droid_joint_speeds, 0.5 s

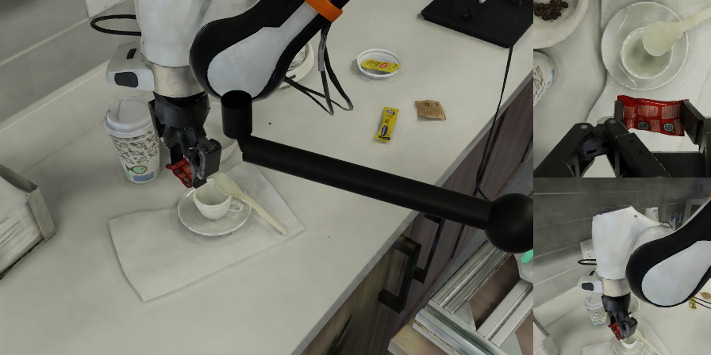R joints 50 15 -8 -123 2 140 -45, 433 376 131, 4 0 -100, -100 7 -4, 57. Camera -101 744 764, 50 -50 -71, -70 -71 0

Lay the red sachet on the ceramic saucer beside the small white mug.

[0.00, 0.00, 0.00, 0.00, 0.02, 0.00, -0.01, 0.81]
